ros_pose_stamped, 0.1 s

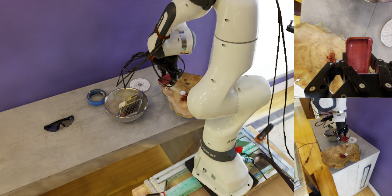R 444 -107 120, 3 1 -100, 98 19 3, 51. Camera -431 562 1032, 62 -39 -68, -53 -85 0
pose: {position: {x: 0.4435, y: -0.1075, z: 0.1199}, orientation: {x: 0.638, y: 0.770, z: 0.014, w: 0.008}}
gripper: {position: 0.0513}

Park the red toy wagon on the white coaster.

pose: {position: {x: 0.5175, y: -0.0744, z: 0.1160}, orientation: {x: 0.598, y: 0.802, z: 0.001, w: 0.001}}
gripper: {position: 0.0110}
